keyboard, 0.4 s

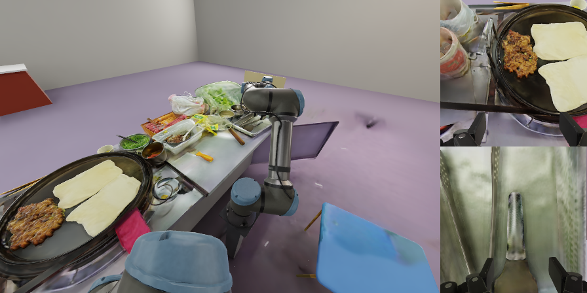R 327 595 1065, -3 100 -1, 59 1 -80, 68. L -611 298 45, -37 87 32, 66 1 75, 88. Camera 728, 0 66 75, 100 0 0

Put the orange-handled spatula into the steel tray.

R> a9 r2 s2
